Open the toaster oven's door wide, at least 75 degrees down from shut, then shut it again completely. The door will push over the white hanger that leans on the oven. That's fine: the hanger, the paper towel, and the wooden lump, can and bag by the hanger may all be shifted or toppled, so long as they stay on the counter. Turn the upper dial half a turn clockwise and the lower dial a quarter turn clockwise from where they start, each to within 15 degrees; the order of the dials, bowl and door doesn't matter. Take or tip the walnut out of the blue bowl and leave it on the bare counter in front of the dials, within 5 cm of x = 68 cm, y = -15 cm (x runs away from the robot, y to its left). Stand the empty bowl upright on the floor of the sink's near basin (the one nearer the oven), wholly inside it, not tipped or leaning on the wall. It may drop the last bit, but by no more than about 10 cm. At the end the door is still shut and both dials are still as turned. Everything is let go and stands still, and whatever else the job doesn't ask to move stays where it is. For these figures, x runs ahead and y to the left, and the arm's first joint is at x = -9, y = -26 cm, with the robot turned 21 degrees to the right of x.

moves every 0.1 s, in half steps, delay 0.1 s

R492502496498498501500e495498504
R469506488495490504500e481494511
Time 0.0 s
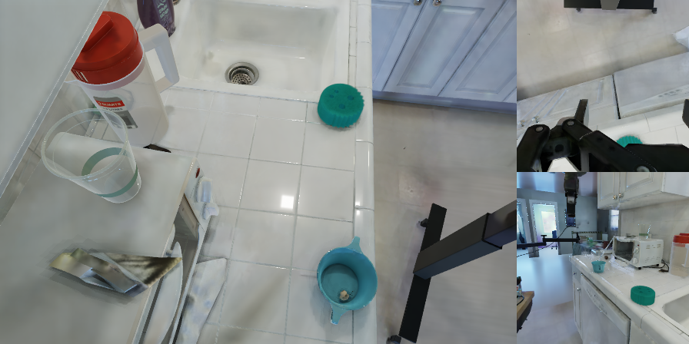C563 R617576350508600498458501409088e718488302

R433512473490476507500e459486525
R388520456483462515500e428480541
R346532437479452518500e396476554
R317544421475442521500e364476561
R296560405472436523500e338484563
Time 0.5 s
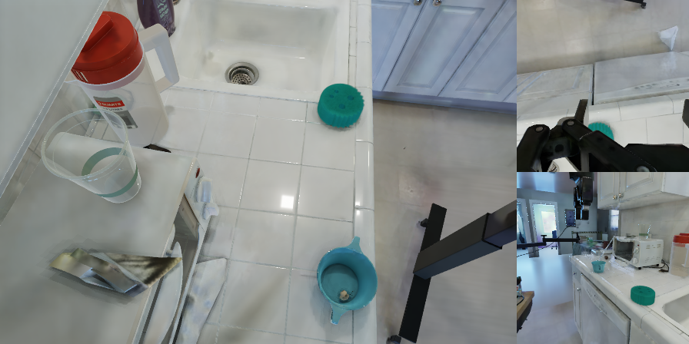C563 R602579343501600492476493403088e710487306

R282576390472432526500e314494558
R277592379475432526500e298510547
R281608368477432529500e291528533
R291622361480436530500e293546519
R308634358483440530500e299562504
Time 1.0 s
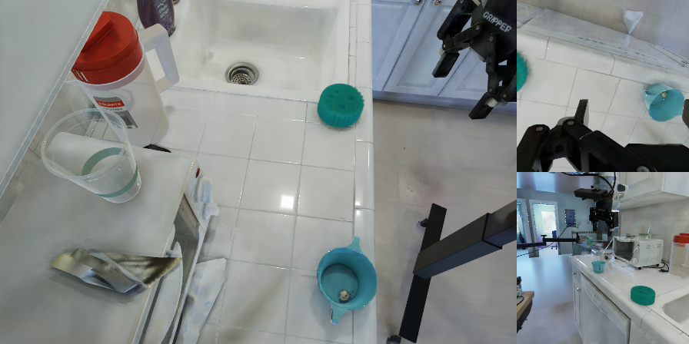C563 R565594320491596475521478405088e681486314

R330640364489444528500e313574489
R354640376492452526500e333582476
R378632391495458524500e357584471
R402616411497466522500e385578468
R424592434499474518500e413566473
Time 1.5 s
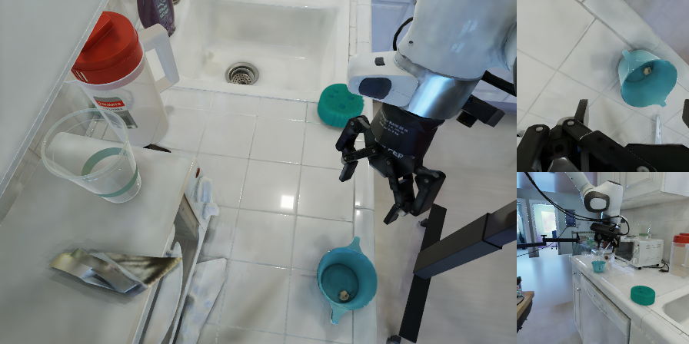C563 R540620294486592465554477419088e651498312

R445562459499482516500e443548480
R463530483500490510500e467528489
R473506497499496508500
R481494504499498506500
R485492503
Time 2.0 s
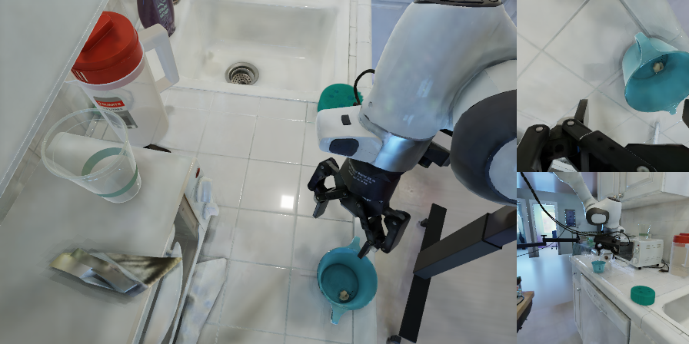C563 R533631286485592463563481425088e641505309

R490496503
R492498503
R494500502
R496500501
hold
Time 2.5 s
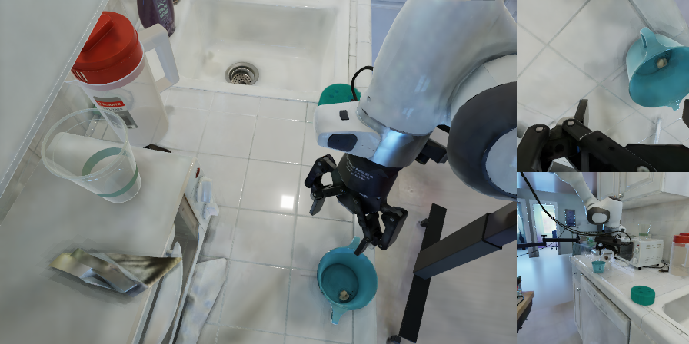C563 R531630287483591463564481425088e641505309

hold
hold
hold
hold
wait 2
R502524493500500500460
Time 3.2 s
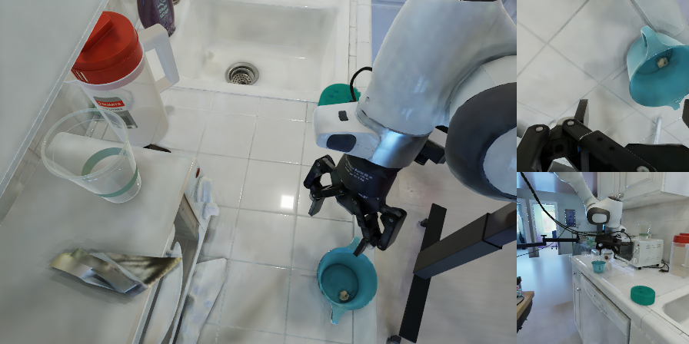C563 R531630287483591463564481425088e641506309

R505546484500500500460
R503560478500500500460
R501564474500500500464
R497558475500500500474
R492550476498500501483
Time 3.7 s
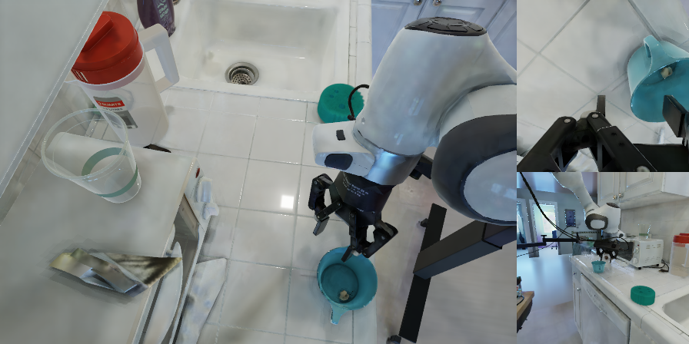C563 R532637285483591463564481425057e638508308

R489538478498500501493
R487532480
R488522484
R490514487
R493506490
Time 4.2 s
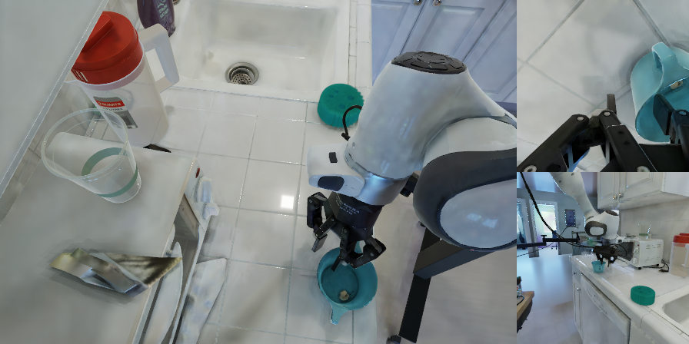C563 R531646282483592463563482425041e634513307

R497500492
R497498492498500501460
R500498493498500501460
R501498494498500501462
R500498497498500501472
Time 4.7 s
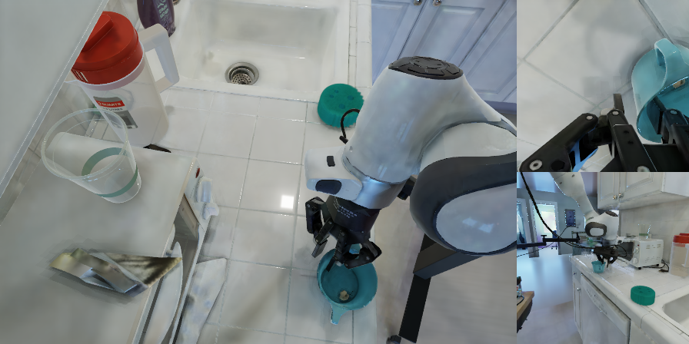C563 R530646281483591463564482425024e633514307

R501500502498500501481
R502500503500500500491
R504502505500500500495
R504502505500500500495
R504502502502500499495
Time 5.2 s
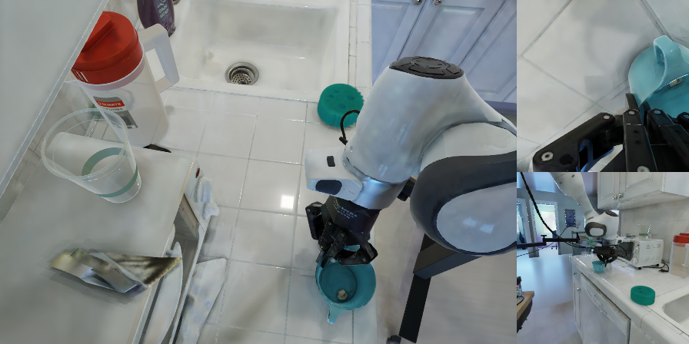C563 R530646280482591462564481425005e633514307

R504502502
R504502502
R504502502
R504502502
R504480502
R504458502
R504436502
R506416501
R512426499
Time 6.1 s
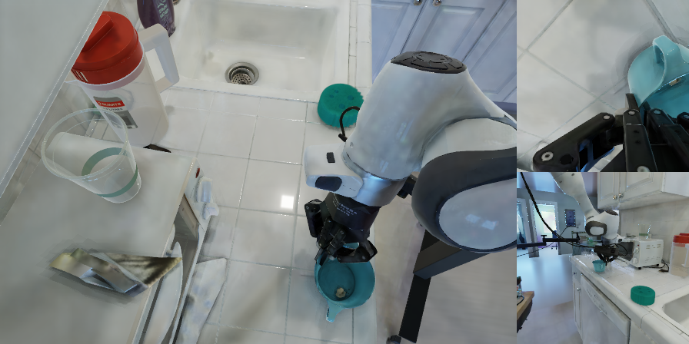C563 R528643281481591463564483425005e634513307

R518444497
R522466499500500493496
R522480499500500493496
R520484500500500493496
R514484499
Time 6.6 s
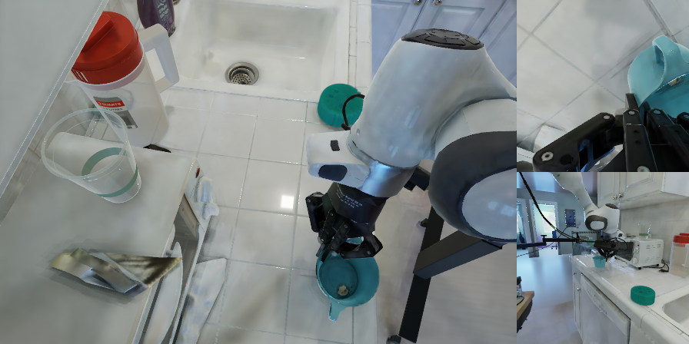C563 R529637281481591463564482425005e637510307

R509484498
R506490498
R502496499
hold
hold
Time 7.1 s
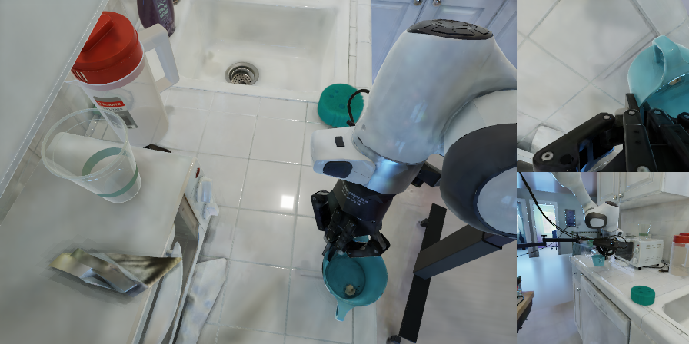C563 R530635280483591462564481425005e638508307

R498504501
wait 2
R497502500
R497502500
R497502500
R497502500
R494502499494514492496
R492502499488526484496
R487502500483536477496
R480500497479542475496
R475500493475546473496
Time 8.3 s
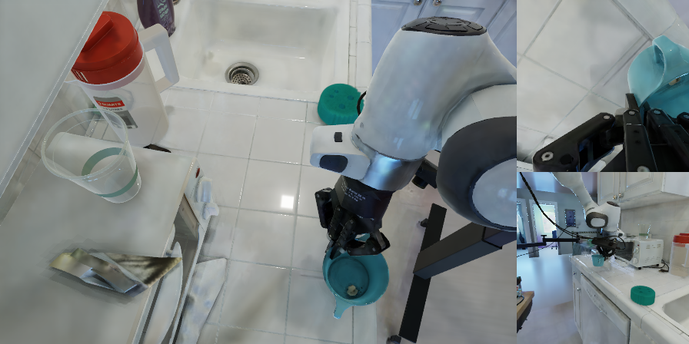C563 R532635281486591461553474419005e638508307

R471502491475546473496
R471504491474546472496
R468504491474548472496
R468504491473548473496
R468504491473548473496
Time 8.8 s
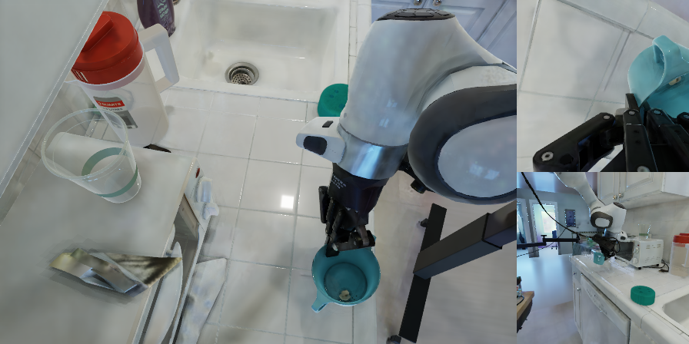C563 R531635281490588454522457412005e636511308

R468504491473548473496
R468504491473548473496
R467502492474548475496
R467502492473546473496
R467502492473546473496
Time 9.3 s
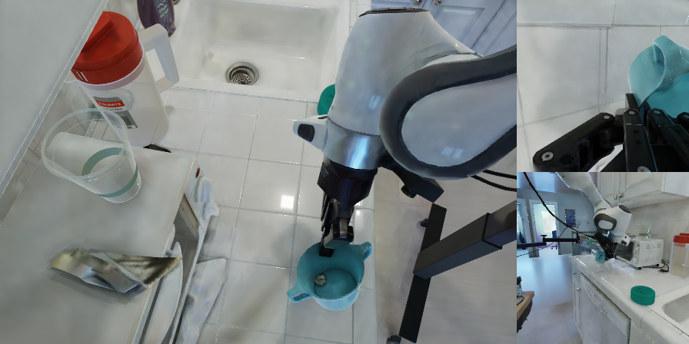C563 R529635280490583446488445417005e634513310

R467500492473548473496
R465502493473548473496
R466502491474548472496
R464500492474548472496
R464500492473548473496
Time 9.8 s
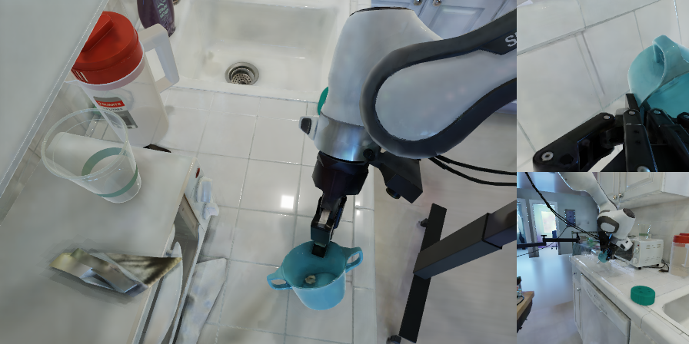C563 R527635280487578439456440433005e632515311

R464500495473548473496
R464500495473548473496
R462500496473548473496
R462500496473548473496
R461500494473548473496
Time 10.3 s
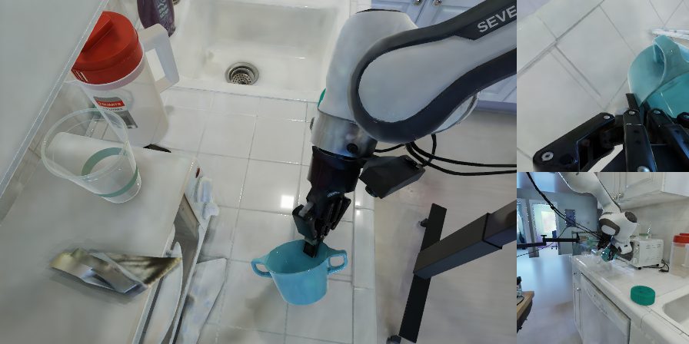C563 R523635279482573434429444457005e630517312

R461500494473548473496
R461500494473548473496
R459502495473548473496
R459502498473550473496
R457504499474550475496
